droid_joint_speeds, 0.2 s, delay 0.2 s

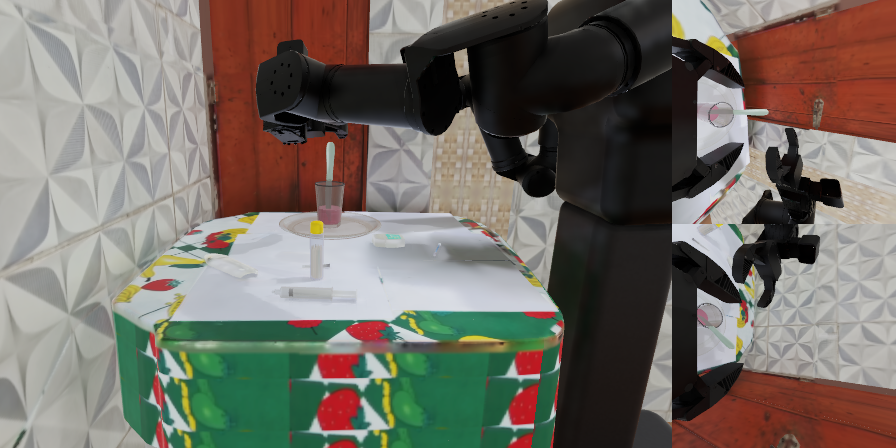R joints 1 -8 -9 -158 -18 77 2, 473 -221 251, 96 15 -24, 16 -99 0, 94. L joints -69 18 -66 -64 50 15 -61, 526 -127 216, -16 -95 -27, -99 14 10, 90. Camera 425 773 259, 7 -97 -25, -100 -7 1

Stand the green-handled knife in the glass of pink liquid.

[0.00, 0.00, 0.00, 0.00, 0.00, 0.00, 0.00, 0.00, 0.00, 0.00, 0.00, 0.01, 0.00, 0.00, 0.00, 0.05]
